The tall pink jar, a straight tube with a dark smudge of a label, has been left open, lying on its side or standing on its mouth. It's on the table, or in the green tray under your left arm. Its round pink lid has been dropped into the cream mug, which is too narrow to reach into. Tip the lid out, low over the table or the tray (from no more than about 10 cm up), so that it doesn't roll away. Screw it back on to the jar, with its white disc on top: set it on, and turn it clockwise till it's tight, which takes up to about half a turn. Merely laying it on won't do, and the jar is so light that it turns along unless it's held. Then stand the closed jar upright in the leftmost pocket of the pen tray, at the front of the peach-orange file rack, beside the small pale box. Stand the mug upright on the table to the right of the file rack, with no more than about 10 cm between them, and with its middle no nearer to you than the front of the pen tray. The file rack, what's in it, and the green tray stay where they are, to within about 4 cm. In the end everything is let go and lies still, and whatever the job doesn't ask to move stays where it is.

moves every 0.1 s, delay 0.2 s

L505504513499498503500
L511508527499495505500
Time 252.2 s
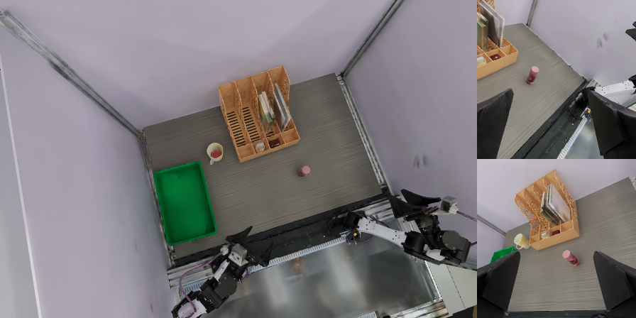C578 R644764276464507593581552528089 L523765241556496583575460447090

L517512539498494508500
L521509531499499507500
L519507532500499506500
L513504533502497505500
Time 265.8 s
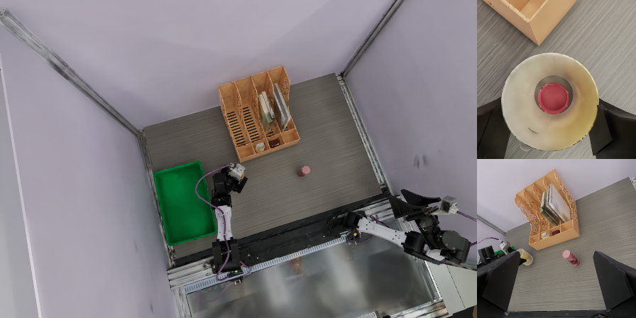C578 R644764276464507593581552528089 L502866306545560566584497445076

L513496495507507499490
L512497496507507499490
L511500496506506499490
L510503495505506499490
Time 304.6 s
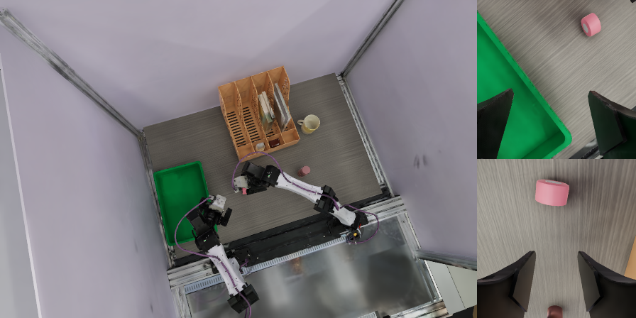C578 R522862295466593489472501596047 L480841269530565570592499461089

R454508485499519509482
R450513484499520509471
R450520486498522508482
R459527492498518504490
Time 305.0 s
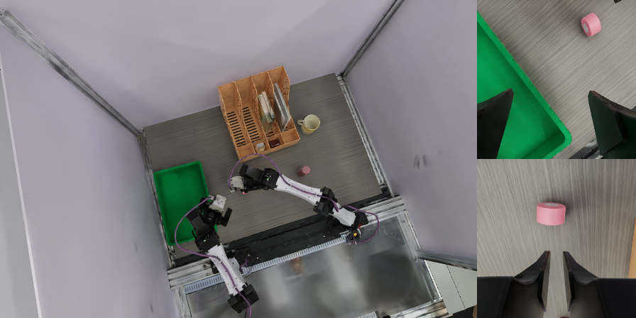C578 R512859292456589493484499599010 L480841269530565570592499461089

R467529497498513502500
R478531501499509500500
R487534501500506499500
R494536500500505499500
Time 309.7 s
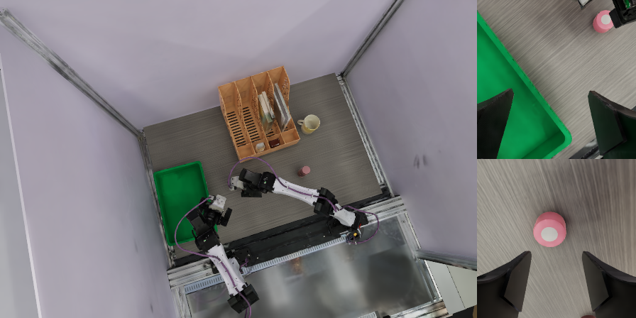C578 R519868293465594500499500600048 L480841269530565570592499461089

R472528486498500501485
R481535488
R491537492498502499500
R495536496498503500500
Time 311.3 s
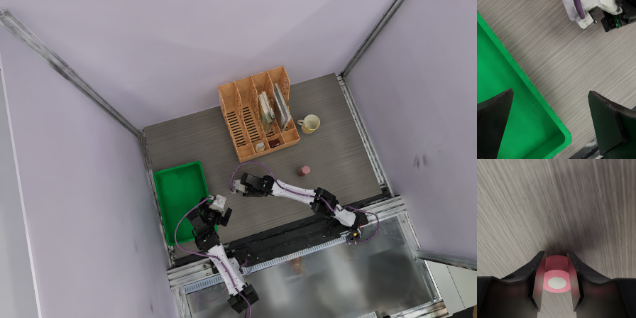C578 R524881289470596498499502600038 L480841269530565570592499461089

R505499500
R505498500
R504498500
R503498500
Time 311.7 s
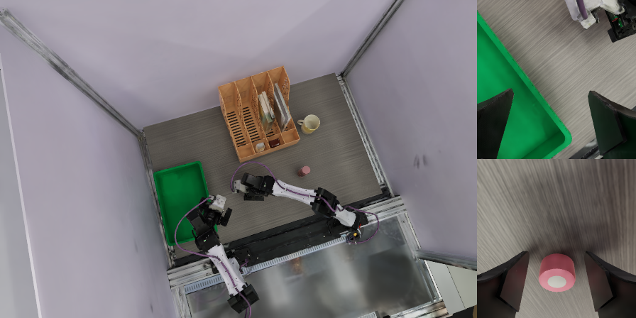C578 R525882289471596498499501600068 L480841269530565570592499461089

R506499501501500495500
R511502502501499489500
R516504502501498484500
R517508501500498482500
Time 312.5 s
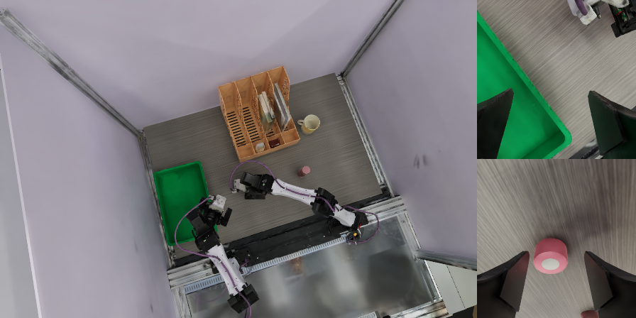C578 R529879291483598501498499600068 L480841269530565570592499461089

R516514496499498484500
R517515496499498484500
R516516494498498485500
R515515493498499488500
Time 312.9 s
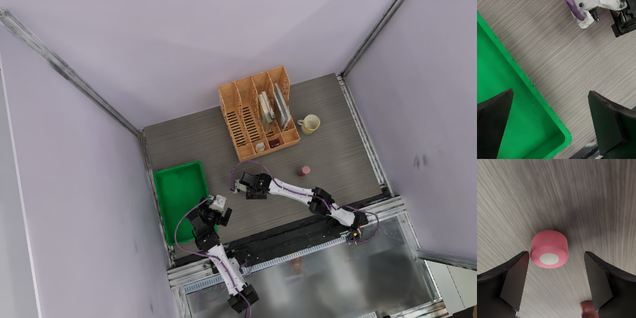C578 R531879292491600501498498600068 L480841269530565570592499461089

R511513492498499491500
R508512493498499493500
R507512493498499493500
R507512493498499493500
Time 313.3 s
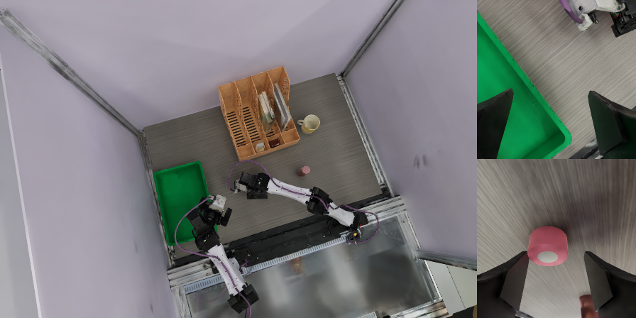C578 R533880292496600501498499600068 L480841269530565570592499461089

R505512494499499494500
R504509495499499496500
R502504497
hold
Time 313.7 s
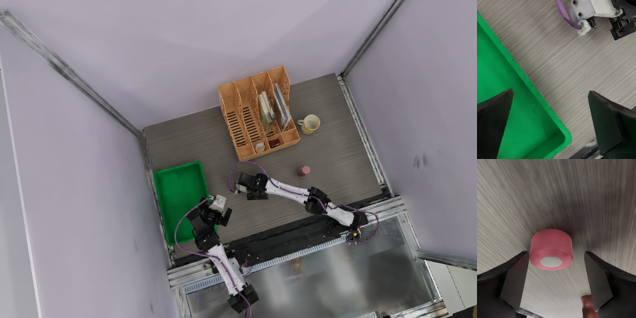C578 R535883290501600499496501600068 L480841269530565570592499461089

R499498501
R499499501
R499498501
R499498501
R499498501
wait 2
R499498501
hold
R497497501
R496496500
R496497500500500500460
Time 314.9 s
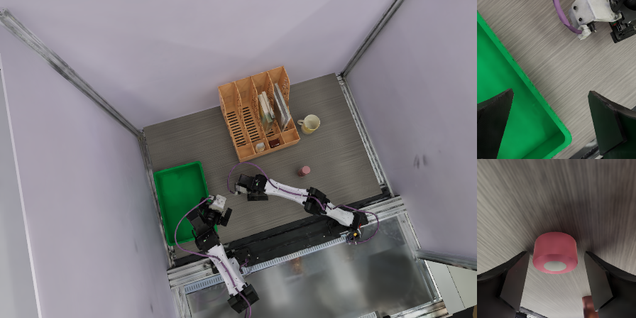C578 R535883290501600499496501600068 L480841269530565570592499461089

R500502499500500498460
R503507498499500497460
R504509498499500497460
R504509498499500497460
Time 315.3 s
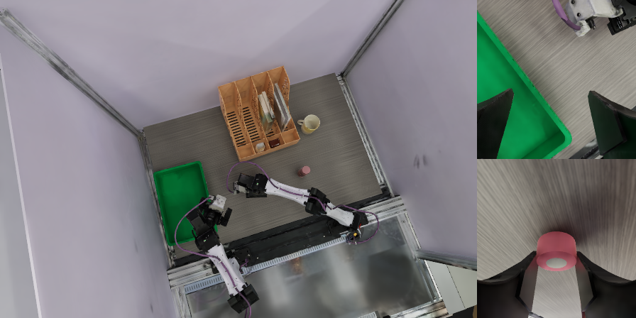C578 R533880291499600500496500600044 L480841269530565570592499461089

R503508498499500497460
R505494502499500499490
R506477506499500501490
R506466509499500503490
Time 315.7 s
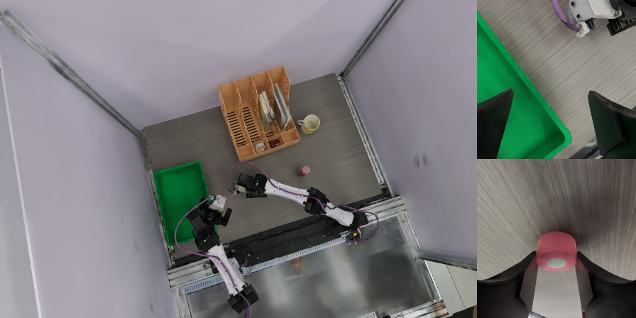C578 R534882290500600500496500600044 L480841269530565570592499461089

R509458519499499508490
R513455529498498512490
R518452536498498515490
R514458529498497514490
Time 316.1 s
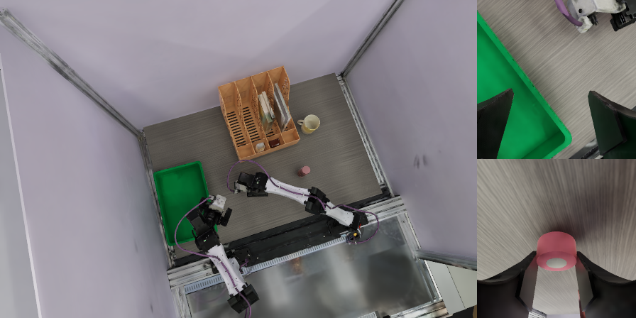C578 R536877294500600499496501600044 L480841269530565570592499461089

R512463526499496515490
R512469523500495516490
R515469522499493516490
R510470520500494516490
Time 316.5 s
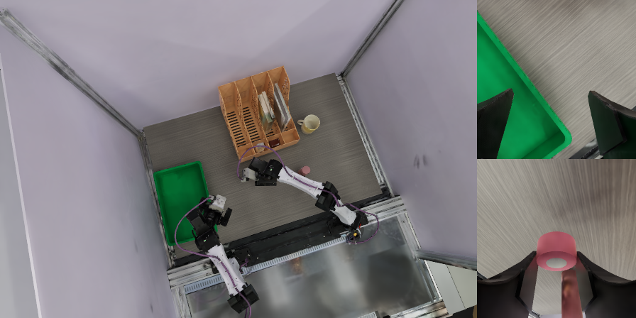C578 R544867304491600498496502600044 L480841269530565570592499461089

R511466525502495518490 L514502505499502500500
R514467523503495518490 L528504511498503501500
R520467522503494519490 L539506515498504502500
R512469518504494518490 L531507513
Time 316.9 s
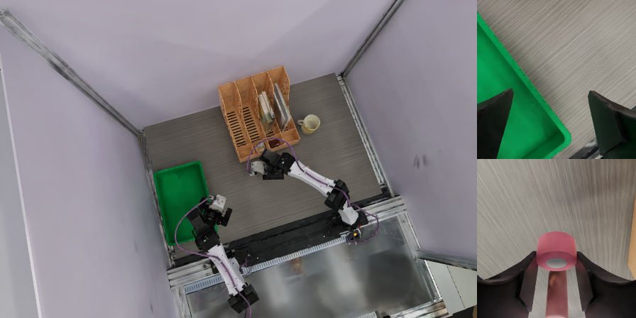C578 R551861311482598497494502600044 L483841270532566568591499458089

R515468519506494518490 L526507513499497502500
R516469519507493519490 L525507516499496502500
R522470518508493519490 L532508519499498503500
R516472515507493517490 L526506516499497503500
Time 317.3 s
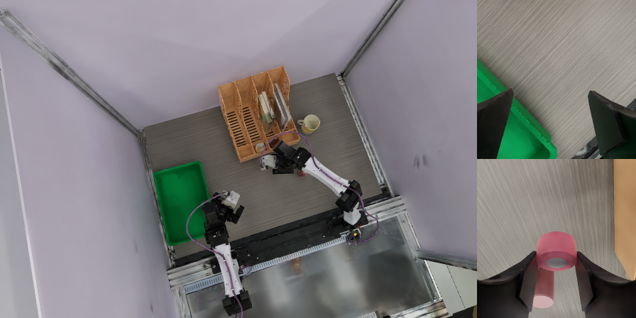C578 R559854316471596500491497600044 L496843273536567565588499452089

R517471517510494518490 L524508518500496503494
R518472515511493518490 L524508519500495502494
R524474512512492518490 L533509521501497502495
R518474512511493517490 L526507519501497502500
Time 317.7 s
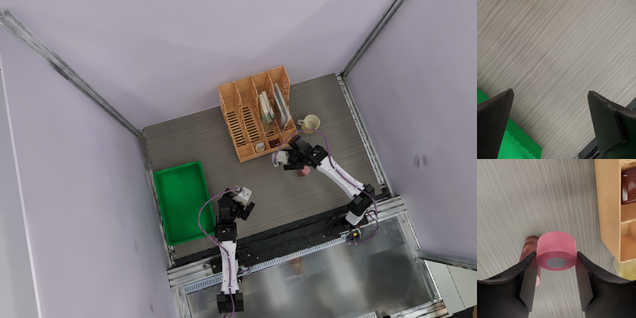C578 R569848321460591505489489599044 L509845277538569561585500448084

R517473512513493517490 L525506520502496502500
R517475510514492517490 L527504522503496502500
R521478506515491516490 L535503525504497501500
R516478506514493515490 L529499523505497501500
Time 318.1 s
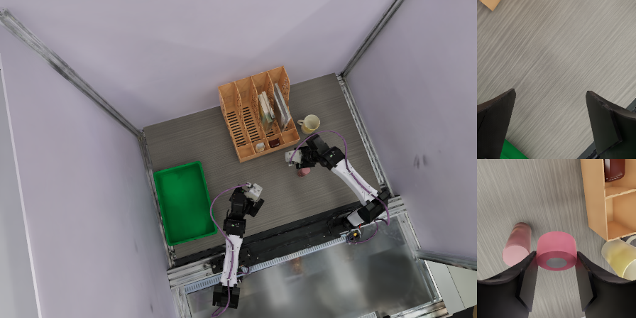C578 R577843323452587512488480597044 L517849280538571559584500446084

R516477507516493514490 L528494526507496500500
R515479505517493514490 L530489530509496499500
R519482503518492513490 L539488533510498499500
R515482504516493512490 L533488529509498499495
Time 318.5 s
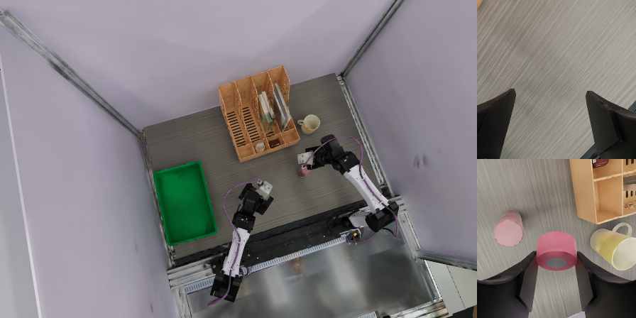C578 R586839324444581519487468594044 L528853282538573556582501443084

R513480504518493512490 L533488529509497498493
R512482502518493511490 L534487530509497497495
R517486499519493510490 L541488532510498496500
R513485501517494509490 L535489528509498497500
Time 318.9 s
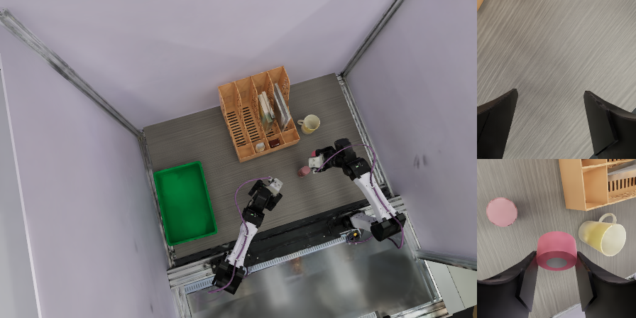C578 R594836324439574528487456589044 L538855287540572557581502441077

R511484501519493509490 L535489527509498496500
R510486500519493508490 L537487529509498495500
R514489497520493508490 L544487532510499495500
R511487498518494507490 L538488527509498495500
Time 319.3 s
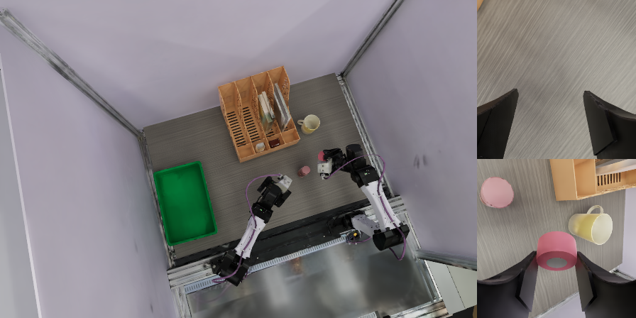C578 R601834323436568536487444582044 L549857291542570557579502439077

R510487498521494506490 L538489526509498495500
R509489497522493505490 L537488526509498494500
R512492495522494505490 L539487528509498494500
R508490498518495504490 L530487523508498494500
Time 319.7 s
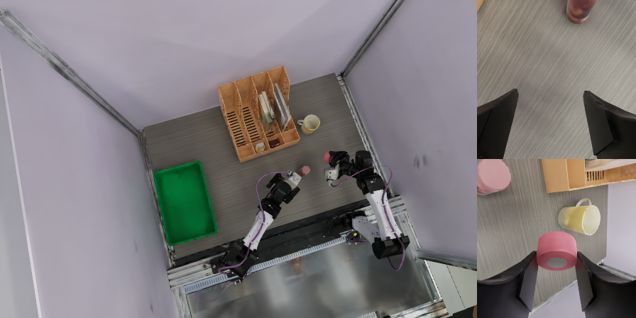C578 R607833321434561544487433573044 L560858295545568557577502437077

R504489500517494504490 L525487520507498494500
R501491500516494503490 L522485519507497494500
R502496498515495503490 L525485520507498495500
R503494497514496502490 L525486518507498495500
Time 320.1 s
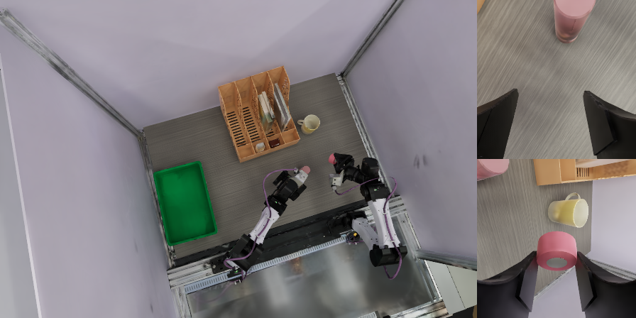C578 R611832320433554551487424564044 L567859299548566558577500436077

R499492499512495503490 L519487515507498496500
R499492500511495503490 L515487514506497496500
R499495500509496503490 L513486514506497496500
R500497499509496502490 L515485515506497496500
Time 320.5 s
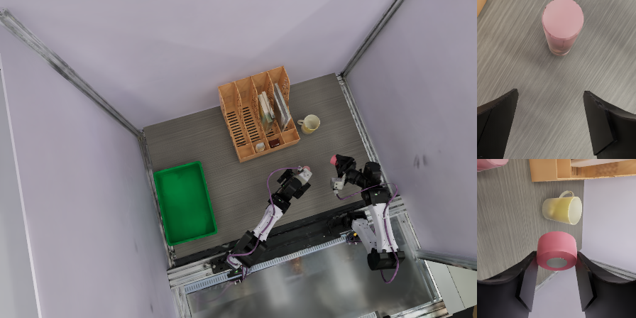C578 R613832319433550554486419557044 L572860300550565558576500435077

R499495499510496502490 L516486514506498496500
R500495499510496502490 L516487514506498496500
R499496499509496503490 L515487513506498496500
R498496500507497503490 L512487512506497496500
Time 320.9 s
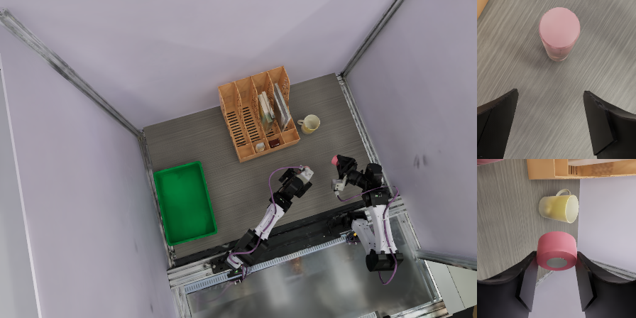C578 R615832318433548556485417553044 L575860301551564558576499434077

R496496500506496503490 L510486511506497496500
R495496500505496503490 L509485510506497496500
R495496500505497503490 L508485510506497497500
R496497500505497502490 L507486510505497497500
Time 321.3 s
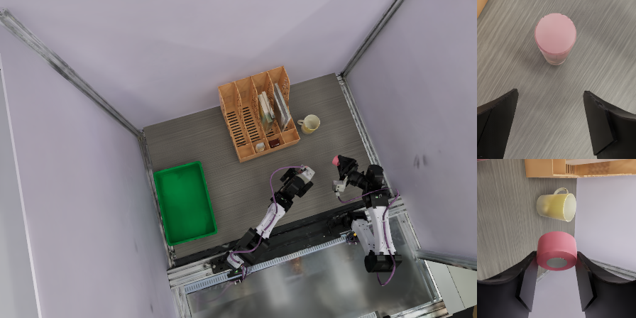C578 R615832318433547557485416551044 L576860302551563558575499434077

R497497501504498502490 L507486510505497497500
R498496501503498501490 L506487509505498497500
R499497501 L504491507504498498500
L501497503
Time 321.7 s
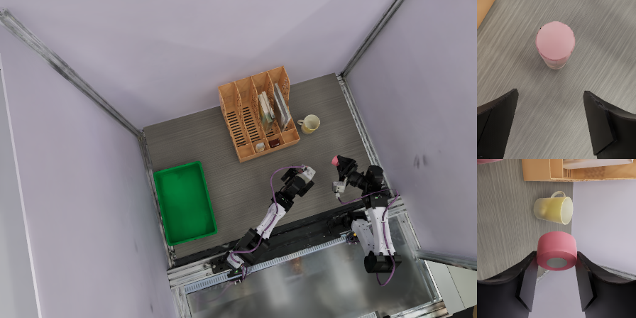C578 R614831318431544557485414548044 L577858304552560561576500435077

hold
hold
hold
hold
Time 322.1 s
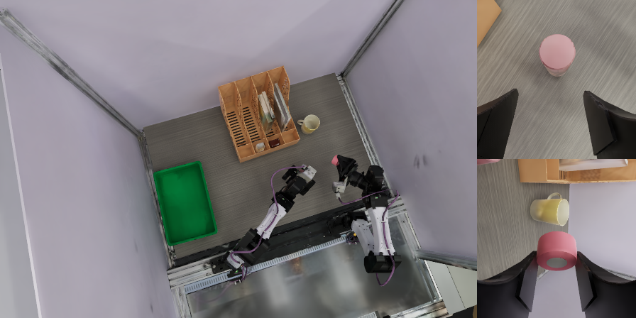C578 R614831318430543557485413547044 L578856305551558563577500437077

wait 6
L508506507
L515510512
L517510514499501500500
L516509514
L513504512
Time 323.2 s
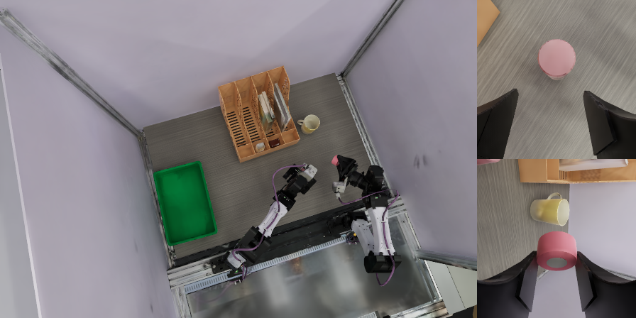C578 R614831318430543557485413547044 L581860307551560562577500436077

L513501512
L511501510
L509501508
L508500507
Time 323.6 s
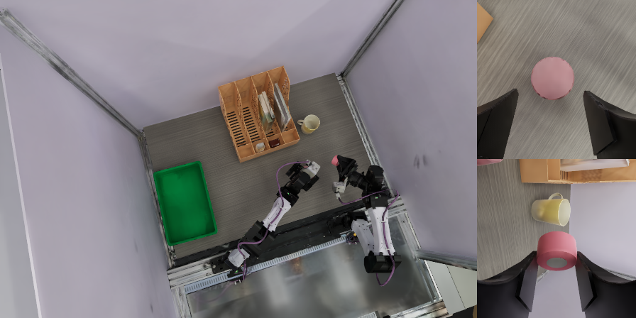C578 R614831318430543557485413547044 L584862310551560562577500436077

L508500507
L508500507
L508501507
L506500506
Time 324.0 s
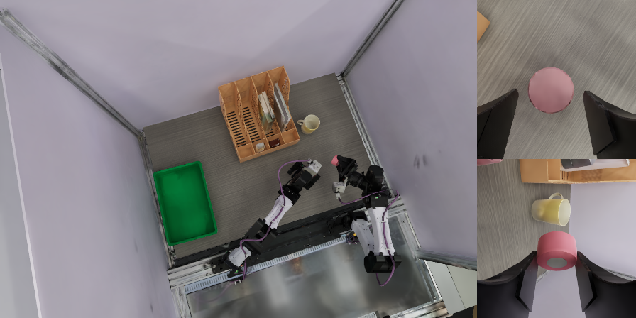C578 R614831318430543557485413547044 L586864312551560562577500436077

L505498505
L504496503
L504494503
L503494503
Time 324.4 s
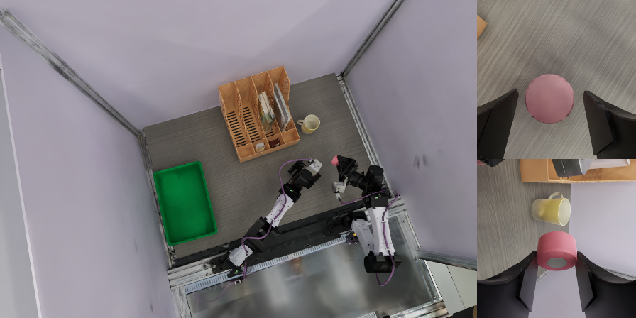C578 R614831318430543557485413547044 L587865313551560561577500436077

L503494503
L503496502
L502498501
hold
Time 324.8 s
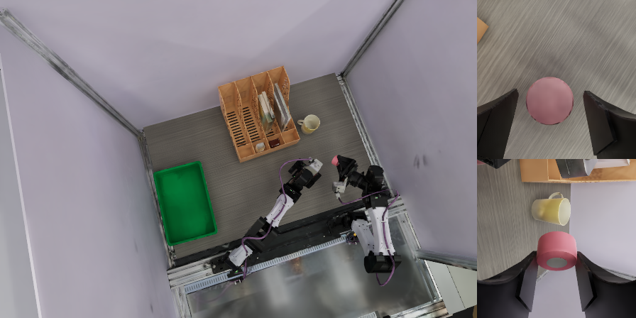C578 R614831318430543557485413547044 L587864314551559562577500436077

hold
hold
L500500500500501500460
L500500500500501500460
L500500500500501500460
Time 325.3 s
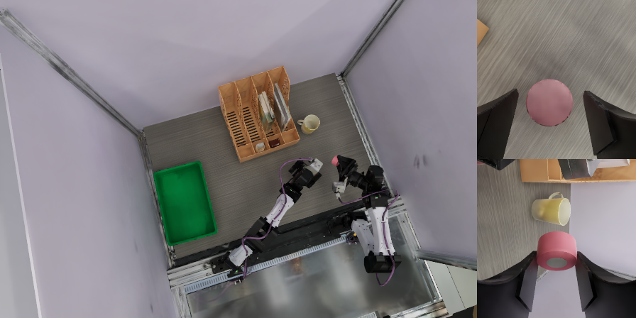C578 R614831318430543557485413547044 L587864314552559562577500436066

L500500500500501501460
L500500500500501501460
L500500500500501500460
L495485499498500499490
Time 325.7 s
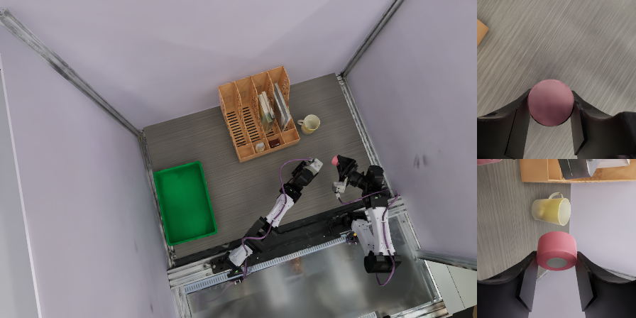C578 R614831318430543557485413547044 L588864314552559562577500436041

L491471498496499498490
L490469498496499497490
L479468496491497492490
L464470494486494487490
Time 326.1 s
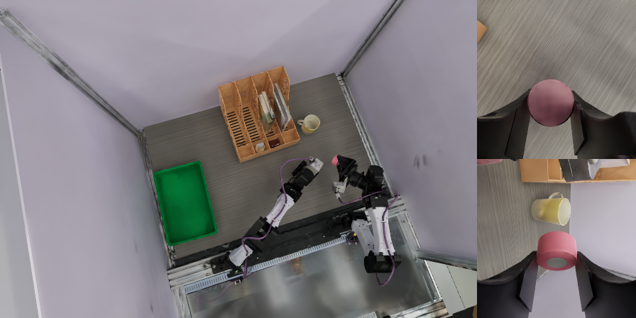C578 R614831318430543557485413547044 L588863313552561560576499435041

R487500493504500501490 L455470493483492484490
R474502486508499501490 L452473490481492483490
R472503485508499501490 L464483485483495487490
R471507483507500502490 L469490480481496487490
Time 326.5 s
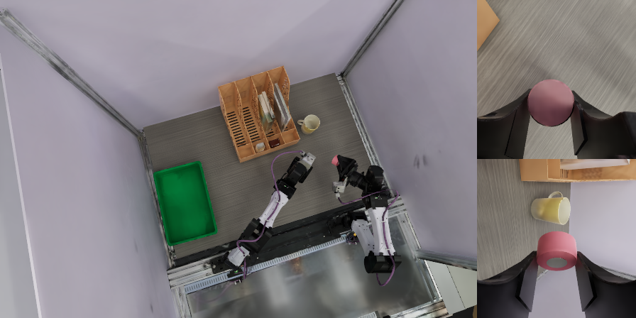C578 R611830317430542557483412544044 L577855316555561557580482443041

R473507489507504502490 L468495477479496486490
R478511492505504501490 L473496477481497488490
R475509490507505502490 L467490479481496487490
R477505492509507503490 L465486481481495486490
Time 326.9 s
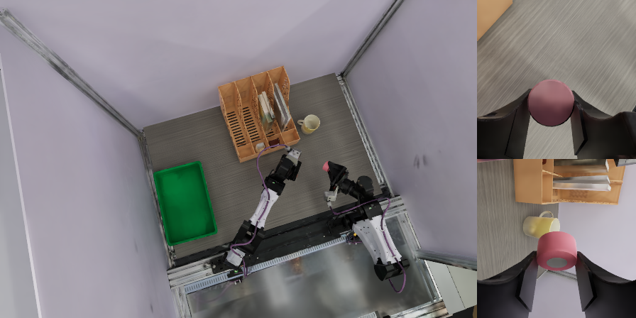C578 R599831308425537555480408534044 L568855314559564550580465451041

R480506494508507503490 L472487480483497487490
R477505492509506503490 L469487478482497486490
R478502494510508504490 L468488477480497485490
R481502495509507504490 L473490476482498487490
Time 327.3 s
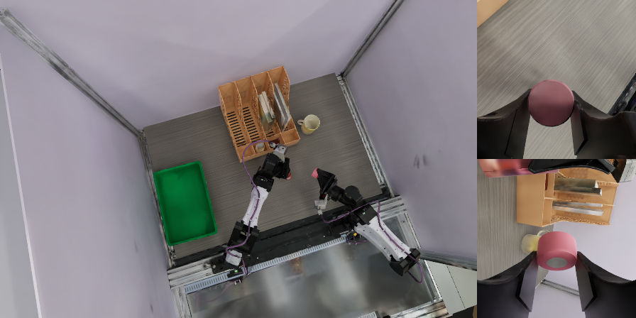C578 R590833304424533556479406527044 L558852315562563546578450462041

R476503492509506504490 L471489476480497486490
R477501494511508505490 L469486476480496485490
R480500495510507505490 L475486476482498486490
R476500491510506506490 L473484477482497485490
